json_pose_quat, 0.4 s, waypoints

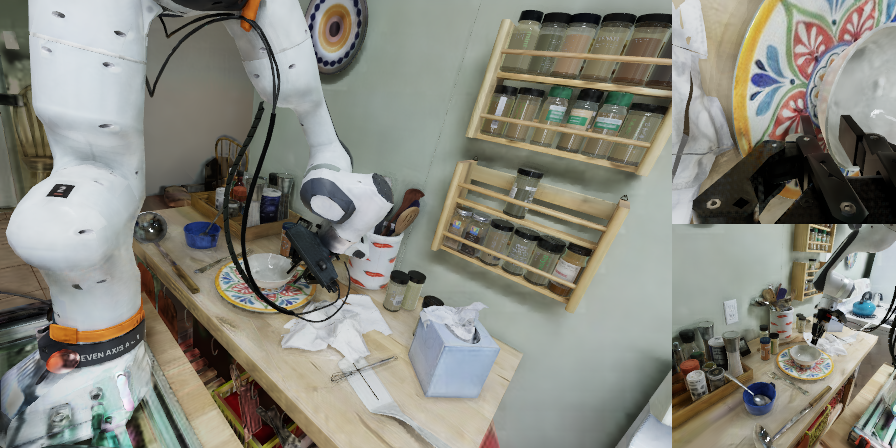R 405 24 76, -9 52 -85, -16 83 53, 26. Camera -77 -514 521, 69 62 -37, 71 -68 18
{"arm": {"position": [0.405, 0.024, 0.076], "rotation": [0.023, 0.091, -0.957, -0.276], "gripper": 0.026}}

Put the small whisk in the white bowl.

{"arm": {"position": [0.409, -0.049, 0.096], "rotation": [0.014, 0.047, -0.975, -0.214]}}
